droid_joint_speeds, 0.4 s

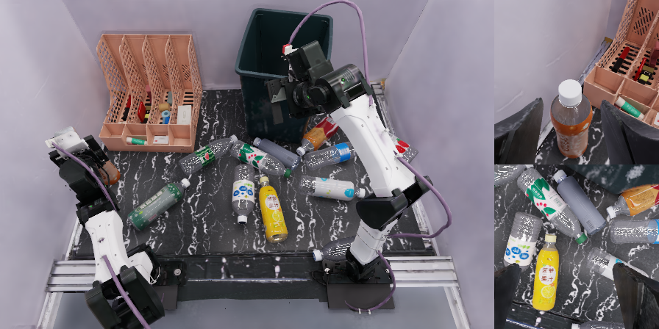R joints 32 101 127 -78 7 13, 340 -104 341, 60 21 -77, 30 -95 -3, 87. L joints 30 49 30 18 0 0, 289 479 263, 85 52 -1, 52 -85 0, 55. Camera -179 4 954, 51 1 -86, 0 -100 -2

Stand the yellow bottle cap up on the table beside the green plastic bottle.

[0.13, -0.13, -0.55, 0.05, -0.09, 0.21, 0.01, 0.00, 0.00, 0.00, 0.00, 0.00, 0.00, 0.37]
